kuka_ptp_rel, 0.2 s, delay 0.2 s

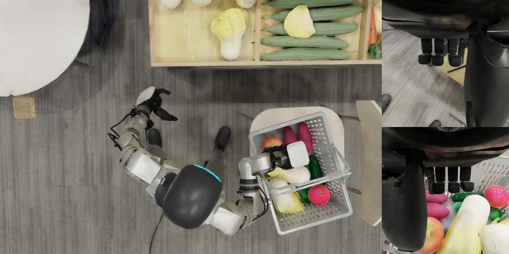R joints -16 -25 30 -9 -98 77 67, 251 -237 328, 25 25 -94, 68 -73 -1, 85, tips -60 58 185, -64 157 191, -53 90 120, -71 98 115, -89 105 108. L joints -5 22 -19 63 -4 -17 5, 154 192 154, 36 -70 -61, -59 -68 43, 107, tips -27 -42 191, -29 -165 198, -30 -90 129, -51 -94 125, -70 -101 123. Camera 232 105 1731, -7 -2 -100, 54 -84 -2

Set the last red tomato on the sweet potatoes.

R: PTP_REL {A1 -0.13, A2 0.58, A3 -0.23, A4 0.96, A5 -0.04, A6 -0.02, A7 -0.17}
R: GRIP(91.9)
